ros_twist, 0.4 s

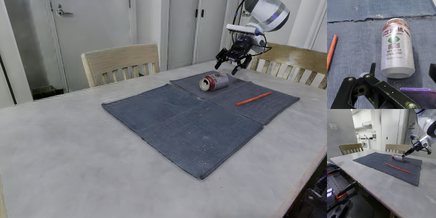R 658 -246 72, 4 71 -71, 100 -6 0, 88. Camera 192 508 330, 66 -59 -48, -65 -76 4

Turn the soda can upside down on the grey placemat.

twist: {linear: {x: 0.002, y: 0.048, z: -0.052}, angular: {x: 0.01, y: 0.00, z: -0.03}}
gripper: {position: 0.088}
